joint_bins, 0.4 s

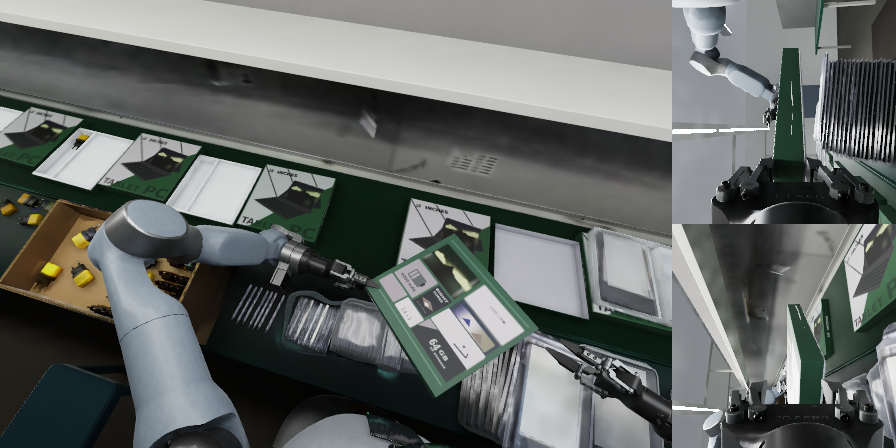R joints -72 -26 -17 102 132 -27 -77, 336 -311 279, 42 90 -12, -1 -13 -99, 60. L joints 145 44 -62 -86 50 -31 -79, 376 57 221, -14 -98 11, 2 -11 -99, 32. Camera 105 75 932, 50 15 -85, 28 -96 0

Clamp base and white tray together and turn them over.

131 129 126 128 127 127 129 149 128 124 123 128 139 119 125 0
